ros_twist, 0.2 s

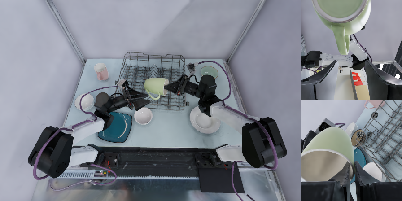R 318 -51 254, 49 87 -4, 56 -35 -76, 5. L 232 49 282, 36 -93 12, 8 16 98, 43. Camera -119 12 855, 51 2 -86, 1 -100 -2

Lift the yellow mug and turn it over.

right_twist: {linear: {x: -0.001, y: -0.002, z: 0.000}, angular: {x: -0.02, y: 0.00, z: 0.01}}
right_gripper: {position: 0.000}
left_twist: {linear: {x: -0.001, y: 0.001, z: 0.002}, angular: {x: -0.02, y: -0.01, z: 0.00}}
left_gripper: {position: 0.042}
